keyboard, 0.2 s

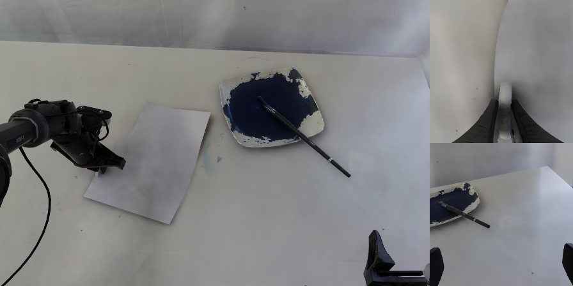R 312 563 170, 9 28 96, 98 13 -13, 100. L -262 694 390, 6 99 11, 95 -2 -31, 8. Camera 711, 0 84 55, 100 0 0

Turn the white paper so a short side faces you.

L> d14 r1 w11 q6 x8
